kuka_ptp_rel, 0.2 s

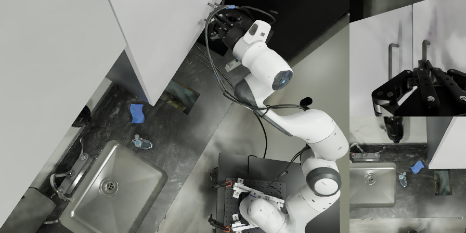R joints 55 -52 -81 -77 -75 142 21, 344 -740 602, 53 -77 -36, 82 57 0, 9. Camera 447 -248 1410, 1 -16 -99, -100 -7 0

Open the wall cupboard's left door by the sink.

PTP_REL {A1 -7.53, A2 2.67, A3 2.79, A4 -6.39, A5 -1.59, A6 0.57, A7 6.20}
GRIP(0.4)
